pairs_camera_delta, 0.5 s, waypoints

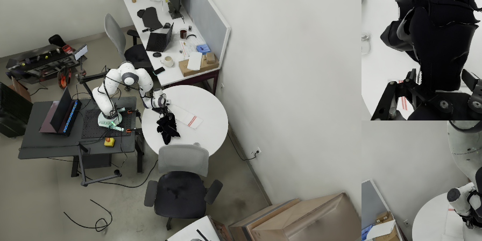R -131 -28 2103, 24 73 64, -68 -34 65, 88. Camera 1971, 0 -45 -89

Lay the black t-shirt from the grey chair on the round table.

position x=-14 y=+4 z=-3 rotation rx=+0.8 ry=-0.5 rz=+0.9 grip=+1
